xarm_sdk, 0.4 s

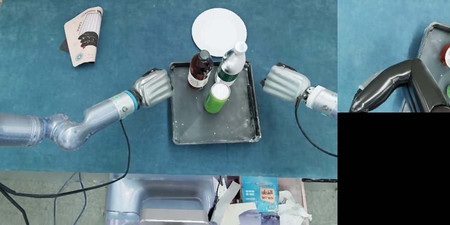R 467 -302 139, 15 -20 -97, 33 94 -14, 19, tips -28 99 105, -47 119 130, -49 80 93, -60 80 76, -71 82 58. L 427 77 137, 20 8 -98, 36 -93 0, 20, tips 15 89 118, 36 111 148, 41 67 105, 50 71 82, 66 73 70. Camera 160 12 866, 26 2 -97, 5 -100 -1
right.set_servo_cartesian([466.7, -302.2, 139.0, -171.8, 12.0, 162.5])
right.set_gripper_position(169)
right.move_thumb(-28.3, 99.4, 105.3)
right.move_index(-47.3, 119.0, 130.3)
right.move_middle(-49.2, 79.7, 92.9)
right.move_ring(-60.1, 80.4, 75.9)
right.move_little(-70.6, 82.2, 57.9)
left.set_servo_cartesian([427.4, 76.7, 136.7, -179.8, -12.5, 20.8])
left.set_gripper_position(168)
left.move_thumb(14.6, 89.0, 117.6)
left.move_index(35.7, 110.6, 147.7)
left.move_middle(41.2, 67.3, 105.4)
left.move_ring(49.9, 71.4, 81.7)
left.move_little(65.5, 72.7, 70.2)

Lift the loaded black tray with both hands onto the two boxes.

finish()
